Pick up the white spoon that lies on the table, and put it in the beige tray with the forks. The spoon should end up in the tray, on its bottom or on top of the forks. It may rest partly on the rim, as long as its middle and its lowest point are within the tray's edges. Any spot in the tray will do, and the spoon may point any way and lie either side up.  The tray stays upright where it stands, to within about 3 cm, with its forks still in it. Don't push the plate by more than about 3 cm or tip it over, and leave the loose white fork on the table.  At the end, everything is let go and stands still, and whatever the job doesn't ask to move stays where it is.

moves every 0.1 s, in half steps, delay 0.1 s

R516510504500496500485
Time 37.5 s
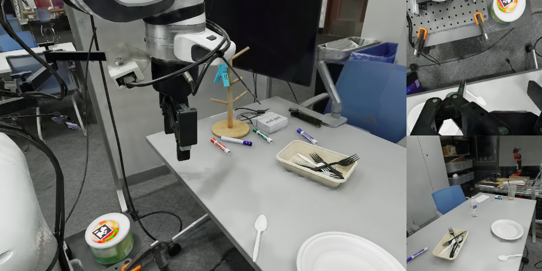C529 R484569358490599503463494593089e400480280

R531522508500492500485
R562550517500478497488
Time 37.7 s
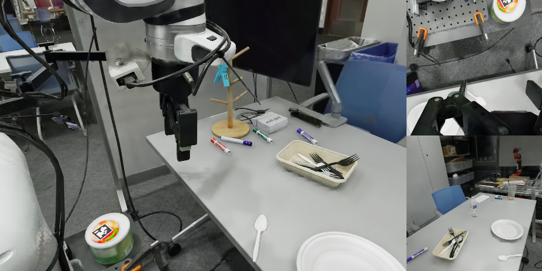C529 R485570359490599503463493593076e401479281

R588576522501466496500
R603602524499450496500
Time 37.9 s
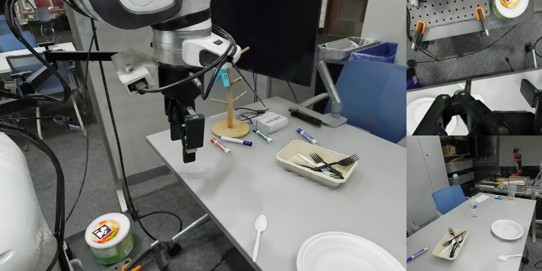C529 R490574360492600504456493590074e406476284

R609620524499438496500
R606628526497430494500
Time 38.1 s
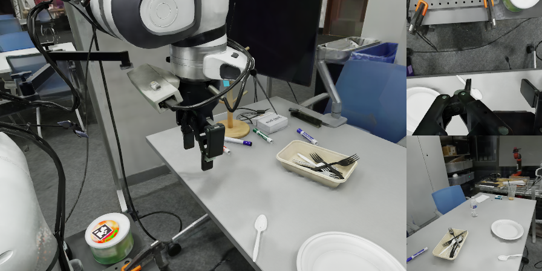C529 R497582362494600503444494583074e414472290

R605630531497424494500
R602630533499422493500
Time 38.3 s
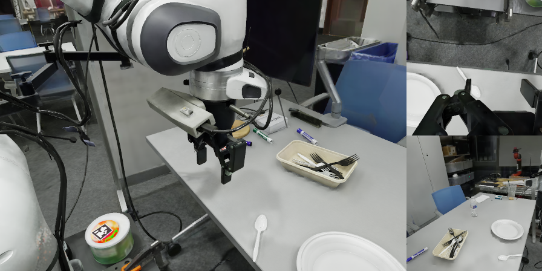C529 R504592363495600501430496571074e425468297

R602632536499422493500
R598634535499430493500
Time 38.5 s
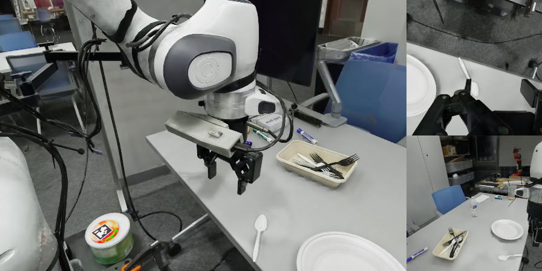C529 R510601364497600501417497556074e436467304

R594636533497438494500
R581622529499456496500
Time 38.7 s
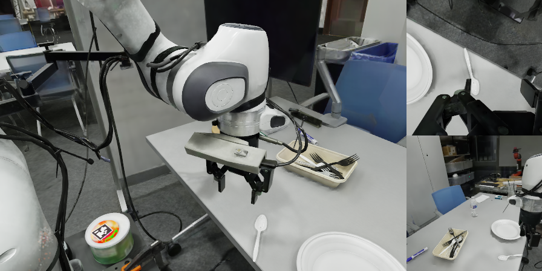C529 R516611366499600501409499542074e447468312

R569610527497470497500
R557582522499482499500
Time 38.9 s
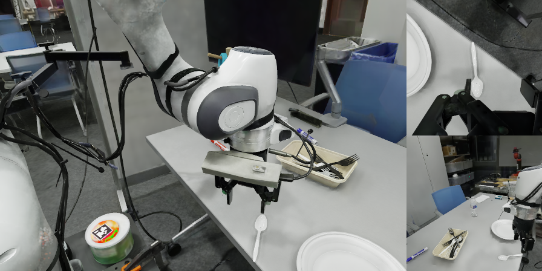C529 R520620367499600500406499534074e456470319

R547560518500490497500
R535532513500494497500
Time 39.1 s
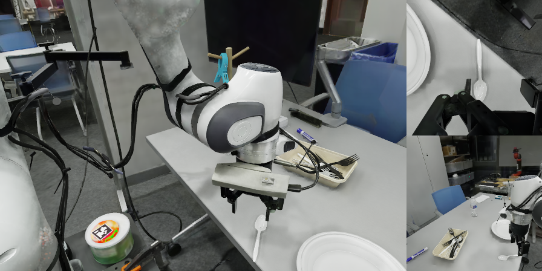C529 R523625369499600499405499531074e462473323

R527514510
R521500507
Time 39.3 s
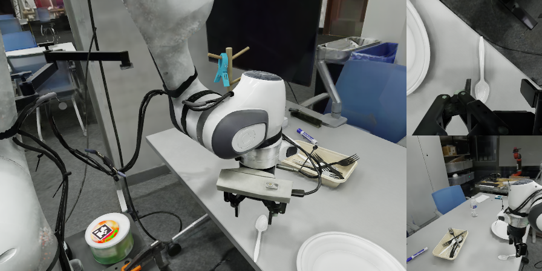C529 R524628369498600499405499531074e464474325

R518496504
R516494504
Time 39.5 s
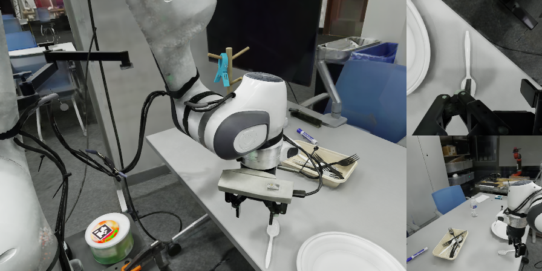C529 R524628369498600499405499531074e465474325

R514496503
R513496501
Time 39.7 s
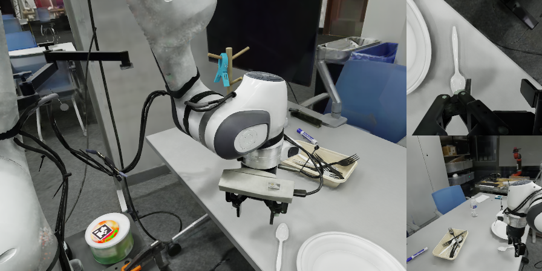C529 R525627370499600500405499531074e465474325

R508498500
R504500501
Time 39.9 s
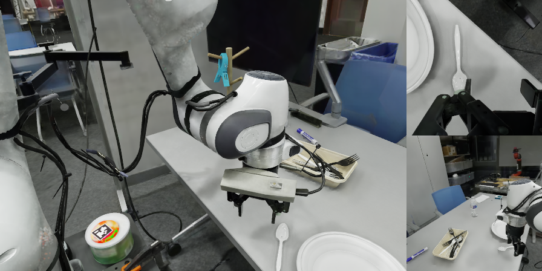C529 R526627370500600500405500530074e465474325

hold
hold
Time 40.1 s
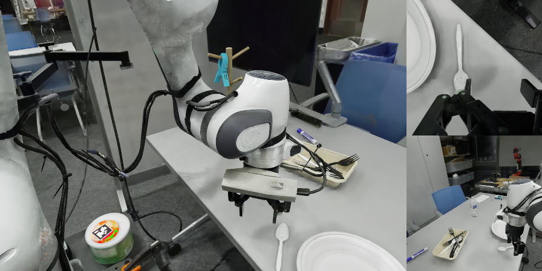C529 R526627370500600500405500530074e465474325

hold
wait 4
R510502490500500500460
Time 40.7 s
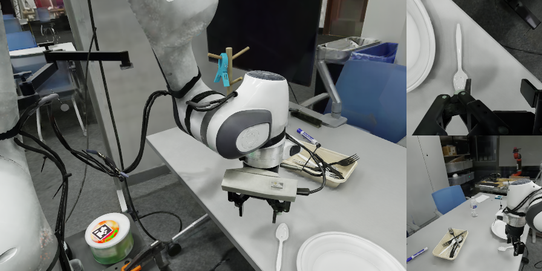C529 R526627370500600500404500529074e465474326

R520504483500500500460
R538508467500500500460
